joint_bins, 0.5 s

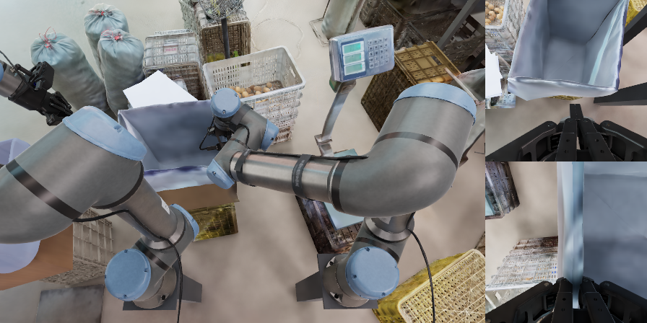R joints -34 -106 -112 -40 78 -136, 482 74 884, 30 6 -95, -18 98 0, 5. L joints -38 -95 -91 -106 73 125, 426 510 1053, 1 -45 -89, -94 -30 14, 1. Camera -81 3 1733, 47 1 -88, -1 -100 -2

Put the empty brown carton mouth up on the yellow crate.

128 127 127 130 128 128 0 128 128 128 128 128 128 4
